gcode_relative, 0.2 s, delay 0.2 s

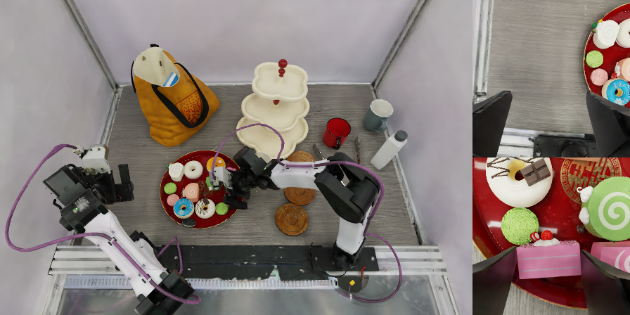R 204 54 29, -8 70 -71, 99 10 -1, 70. L 164 376 211, 76 6 -65, 8 -100 1, 86. Camera -176 13 961, 50 2 -87, 1 -100 -2

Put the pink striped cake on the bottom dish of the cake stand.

T1 G91 G1 X-1.2 Y-1.4 Z8.3 A-0.2 B0.2 C0.1 S46.2
